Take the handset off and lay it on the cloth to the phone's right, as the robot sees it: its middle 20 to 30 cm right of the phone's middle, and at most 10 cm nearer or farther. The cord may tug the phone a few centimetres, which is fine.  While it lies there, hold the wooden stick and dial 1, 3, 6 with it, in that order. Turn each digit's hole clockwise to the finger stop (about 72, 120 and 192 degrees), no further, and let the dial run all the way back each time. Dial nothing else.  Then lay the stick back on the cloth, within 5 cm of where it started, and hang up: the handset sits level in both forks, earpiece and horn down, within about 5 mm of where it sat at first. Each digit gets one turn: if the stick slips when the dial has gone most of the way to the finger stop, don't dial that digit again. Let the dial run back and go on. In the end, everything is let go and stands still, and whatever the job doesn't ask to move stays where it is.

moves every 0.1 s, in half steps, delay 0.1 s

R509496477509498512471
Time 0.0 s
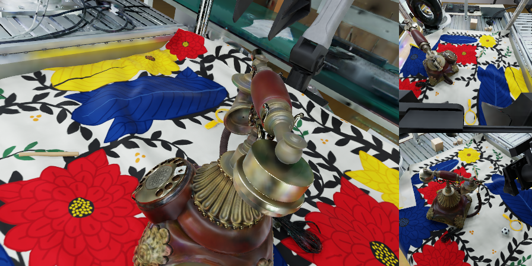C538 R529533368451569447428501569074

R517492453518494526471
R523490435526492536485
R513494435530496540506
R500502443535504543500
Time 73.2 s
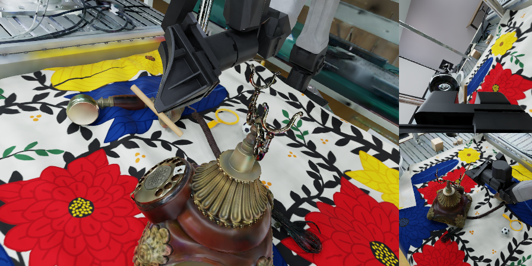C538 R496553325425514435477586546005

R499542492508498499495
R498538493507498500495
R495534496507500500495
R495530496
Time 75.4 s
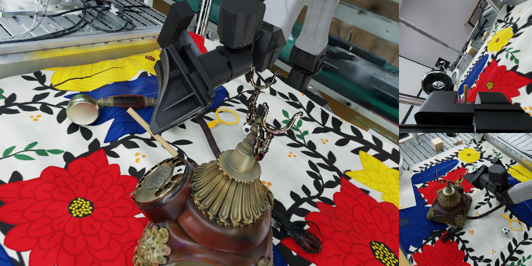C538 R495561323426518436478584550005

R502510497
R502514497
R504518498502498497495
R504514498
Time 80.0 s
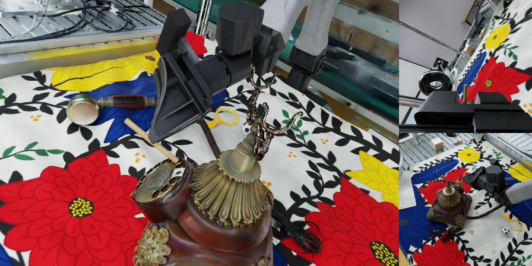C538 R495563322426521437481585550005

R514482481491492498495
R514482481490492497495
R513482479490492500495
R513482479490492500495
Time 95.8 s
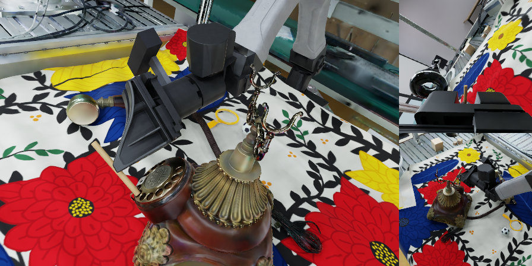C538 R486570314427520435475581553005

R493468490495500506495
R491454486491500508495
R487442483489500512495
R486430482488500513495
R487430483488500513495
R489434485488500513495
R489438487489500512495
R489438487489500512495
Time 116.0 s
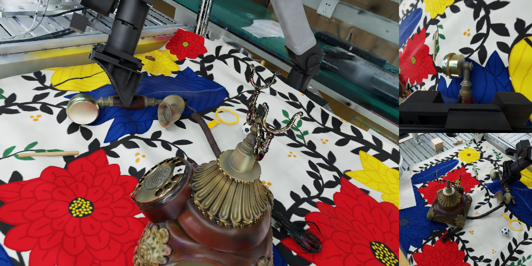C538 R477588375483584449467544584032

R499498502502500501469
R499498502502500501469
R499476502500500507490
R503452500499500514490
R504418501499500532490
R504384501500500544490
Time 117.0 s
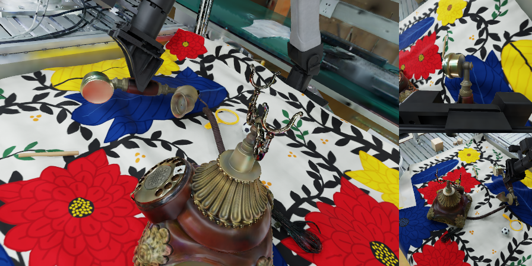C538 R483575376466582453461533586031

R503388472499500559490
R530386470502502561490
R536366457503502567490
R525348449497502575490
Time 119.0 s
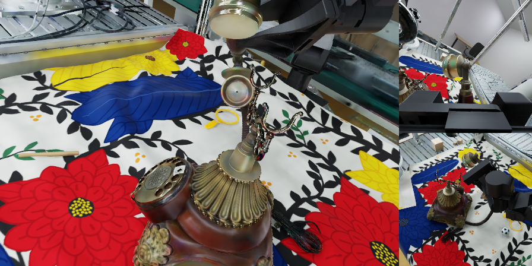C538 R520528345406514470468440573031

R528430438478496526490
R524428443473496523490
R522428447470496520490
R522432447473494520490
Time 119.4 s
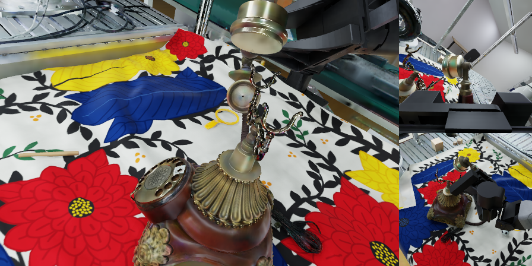C538 R525527338404505471476430567031

R522438449475494517490
R520440455474494515490
R518440459472492514490
R517442460473492513490
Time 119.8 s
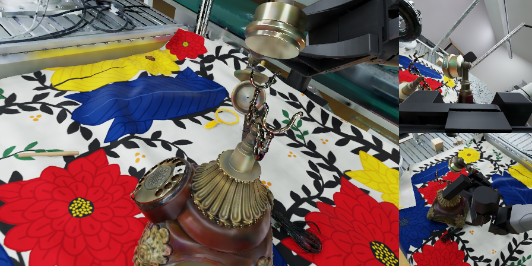C538 R527525334404501471480426564031

R517444460473492513490
R517444460473492513490
R513446465473492510490
R511448471471492509490
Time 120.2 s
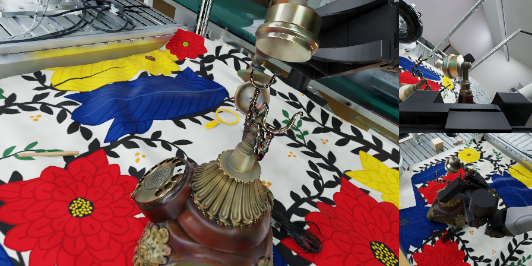C538 R529524332404497471483424563031

R509450474471492506490
R508452476471492506490
R506454475472492504490
R506454475472492504490
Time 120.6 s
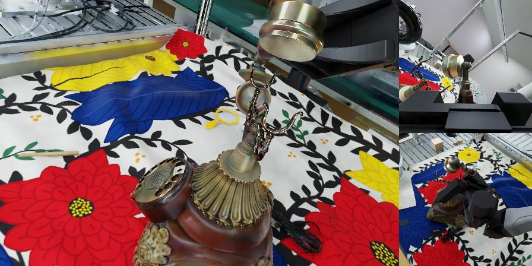C538 R529523331404496471484424563031

R507458478475492504490
R506470485478492503490
R503484490486494502490
R502492491492494501490
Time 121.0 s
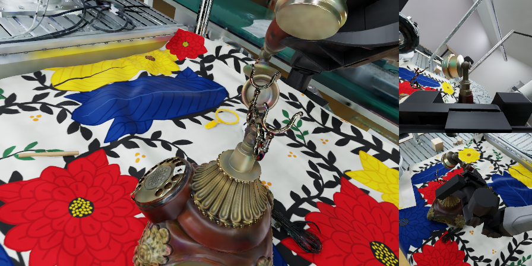C538 R530519330405492471484430570031

R502496491494494501490
R500498493
R501500496
hold
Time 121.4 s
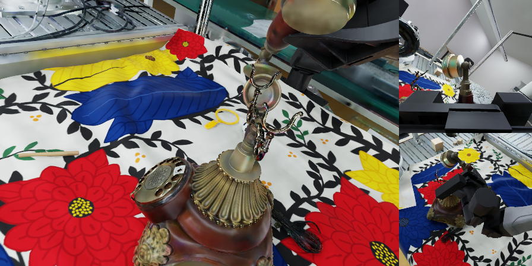C538 R530518329405491469483432571031

hold
hold
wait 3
R489500482512500504490
R477500461523498509490
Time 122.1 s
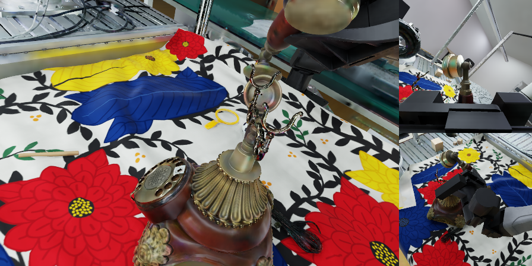C538 R530518328406490468483432571031

R470500446533498509490
R470504443543496509490
R470508453551498505490
R471510462556500501490
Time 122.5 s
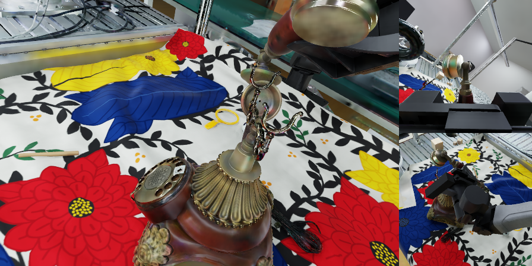C538 R528517320407490465483428567031

R476516465559502501490
R479520467562504501490
R481524469560502499490
R483522473557502500490
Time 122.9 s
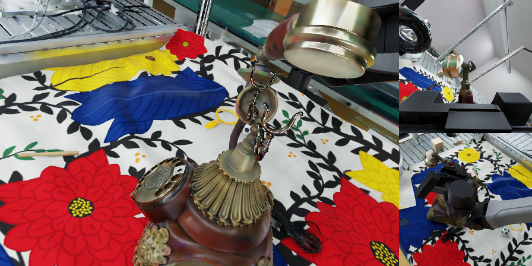C538 R526518313407497463482418554031

R486516482546500502490
R488514486543500502490
R488514486540500502490
R488514486540500502490
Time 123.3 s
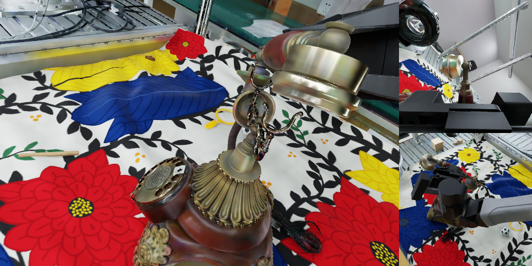C538 R526521310407503463481412543031

R488516486540500502490
R491516486540500502490
R489516485542498501490
R491512488538498503490
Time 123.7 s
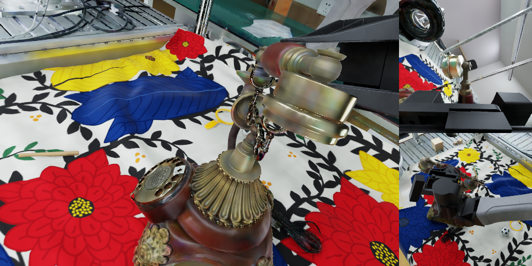C538 R525523307407507465480408535031

R490508493532498504490
R492506494528498503490
R491504496526498505490
R492504497525498503490
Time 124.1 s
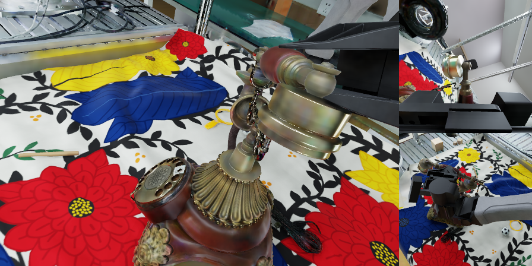C538 R525524307407508465480407531031

R492504497525498503490
R494502495522498504490
R494500498519498504490
R494496501515498503490
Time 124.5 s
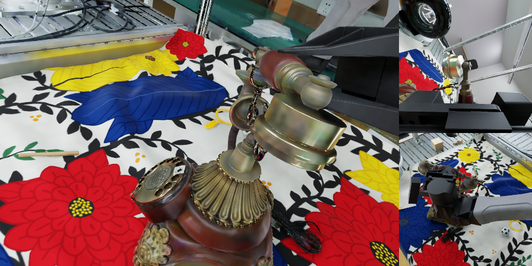C538 R525525306407510465480406527031

R496492502510498503490
R495490504508500503490
R496490505
R495488506
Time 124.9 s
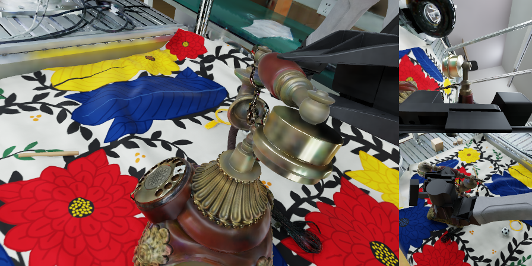C538 R525526305408512464480405522031

R497488508
R497490508
R497490508
R498490509
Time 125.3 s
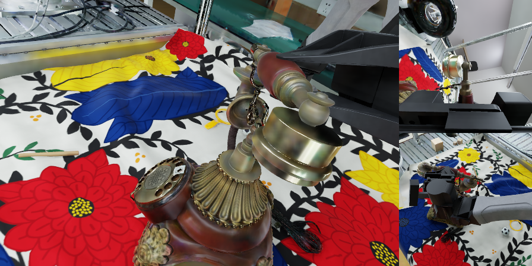C538 R525526305408512463480404520031

R500490507
R500490507
R500490507
R498494503501500498490
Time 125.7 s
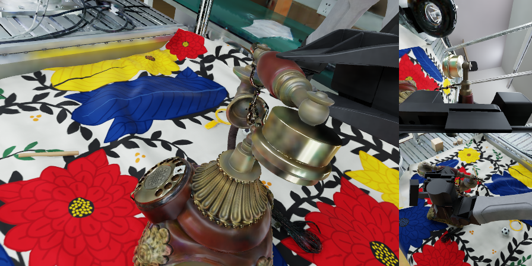C538 R524526305408512463480404520031

R497498500502498497490
R496502499505498494490
R496508499508496493490
R498516499510498493490
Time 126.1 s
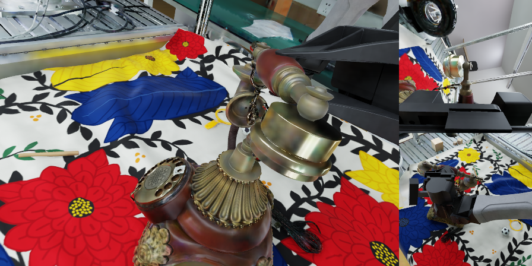C538 R524525305408512463479404519031

R498522499512498494490
R500526500511498495490
R500532500511500495490
R500538500512500497490
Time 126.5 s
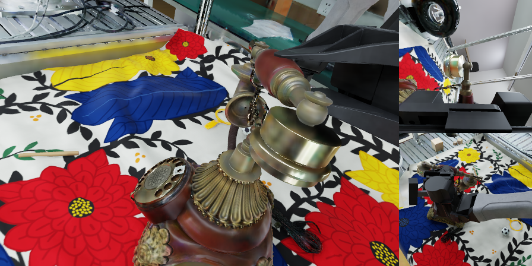C538 R524525304409515462478404516031

R500544500514500495490
R501542498511500495490
R503546500511500495490
R503548500511500495490
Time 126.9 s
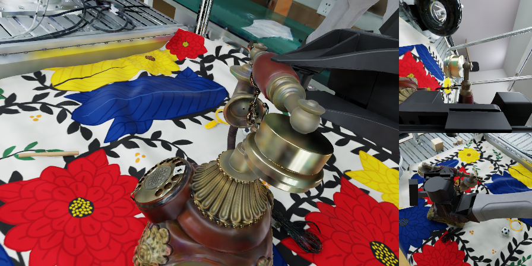C538 R523527304408516463478403514031

R503546500511500495490
R504544498509500494490
R504544498508500496490
R503542500508500496490
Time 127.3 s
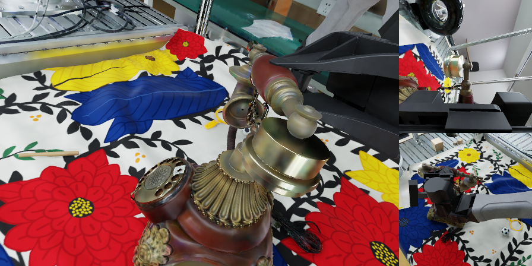C538 R523527304408516463478403513031

R503542500506500495490
R504540501506500495490
R504538501506500495490
R504536501504500495490
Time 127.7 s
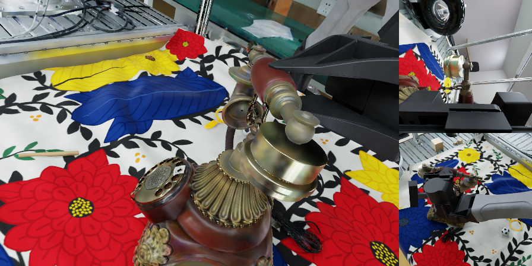C538 R523528304409517463478403511031

R503534502504500495490
R503532502
R503530502
R503526502
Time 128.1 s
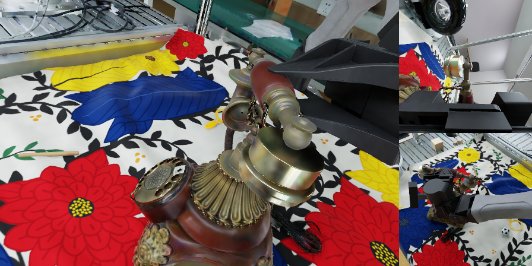C538 R523529304409517463477403510031

R502518501
R500510503
R500508503
R500510503
R502508501
R499508502
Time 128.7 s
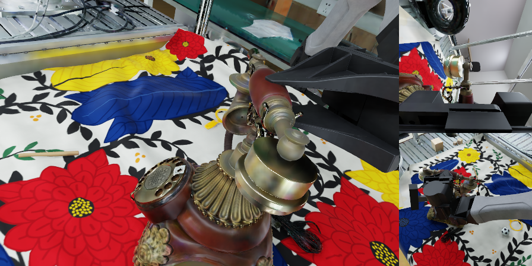C538 R524531304409519463477403509031

R499504502
R499504502
R499504502
R499504502
R499504502
R499504502
R499504502
R499504502
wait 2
R499504502501500498490
R498504503504500498490
R499504504
R499504504
R499504504503500500514
R499504504503500500512
R499504504503500500512
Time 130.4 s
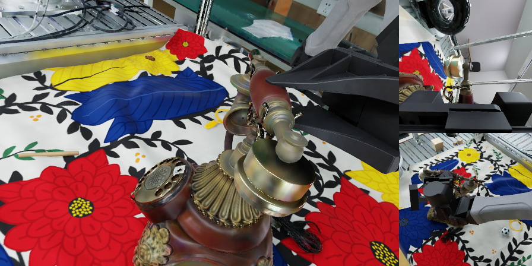C538 R524532304409518463476403510036

R499504504507500500500
R500504503512500501500
R500504503512500501500
R516498509512500501500
R531492512512498501500
R552488521512498501517
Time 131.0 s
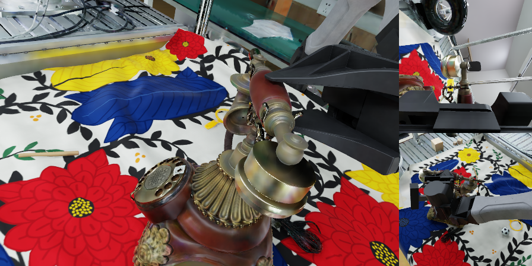C538 R524531304409518463476404512041

R565482526510500503517
R568484522509502502512
R567474514
R555448510489502505500
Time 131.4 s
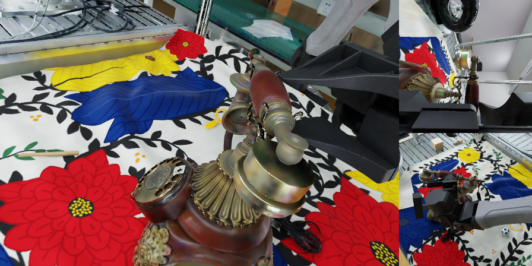C538 R530536308410524464474403501060

R545436513484504505500
R536420512478504506500
R533412509472504507500
R531412508472504507500
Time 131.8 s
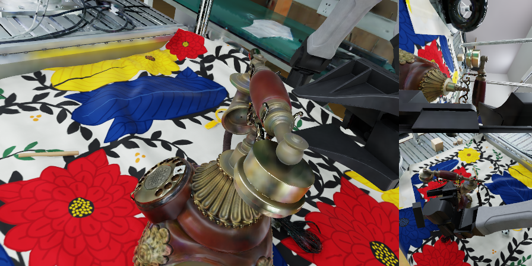C538 R535539310410527466473404496060

R532416506474502508500
R534420505475502507500
R532424504475502507500
R524422501475502507500
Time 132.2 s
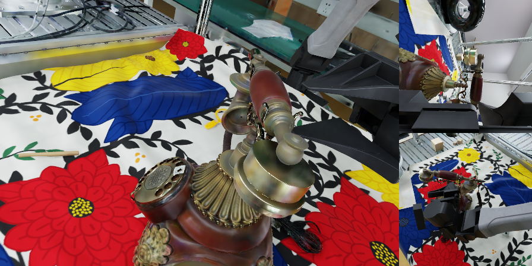C538 R538537311410526466473404496060

R520422500475502507500
R516424499475504507500
R516424499475502507500
R517424497474502505500
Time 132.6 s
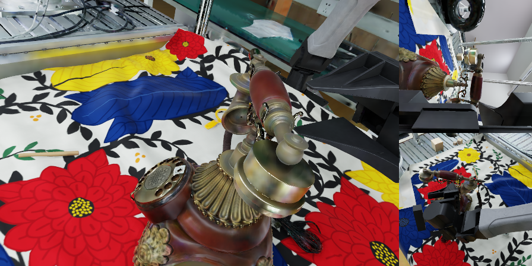C538 R538537312410526466473404496060

R515424496472502507500
R514428495475502507500
R508444493479502505500
R502462491483502503500
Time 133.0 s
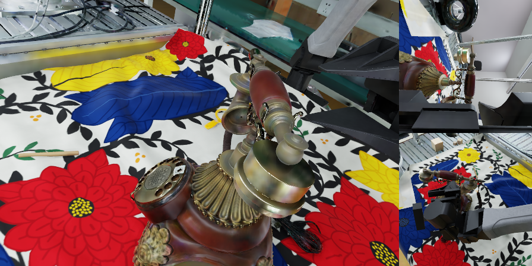C538 R540531313409523465475403501060

R499478492489500502500
R500490493494500501500
R499496494
R500498497
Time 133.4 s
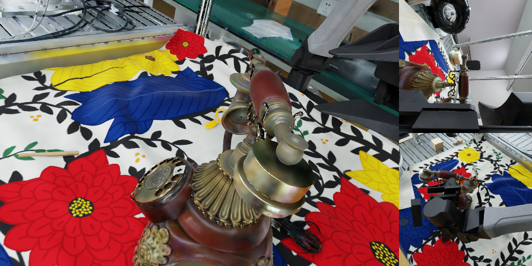C538 R540527312409520465476403507060

hold
R501506498
R501506498
R498506499
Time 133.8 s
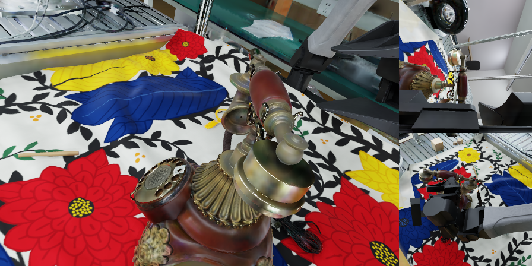C538 R540527312409520464476403508060

R500504500
R500506500
R500506500
R500504500
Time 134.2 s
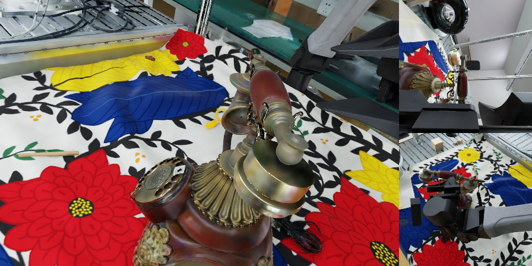C538 R540526312409520464476403508060

R500506500
R500506500
R500504500
R500504500
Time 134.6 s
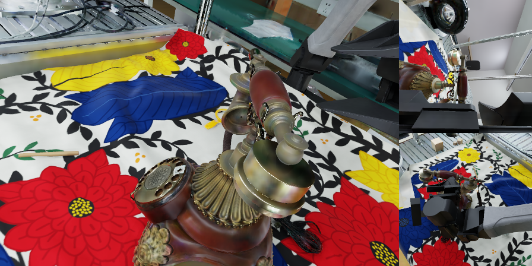C538 R540526312409520464476403508060

R500506500
R500504500
R501504498
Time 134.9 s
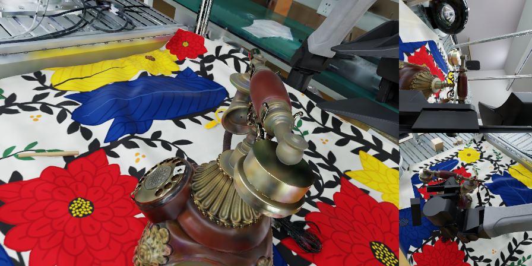C538 R540526312409520464476403508060

R500504500
R500504500
R500504500
done
